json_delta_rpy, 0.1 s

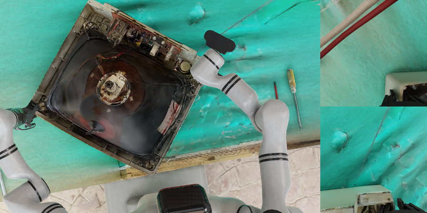R 429 -212 106, 5 -22 -98, -62 -77 14, 19. L 387 395 95, 15 -15 -98, 79 -57 20, 19. Camera 253 97 1449, 7 -9 -99, -15 -99 8

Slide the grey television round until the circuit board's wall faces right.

{"right": {"grip": 0.27}, "left": {"grip": 0.28}}
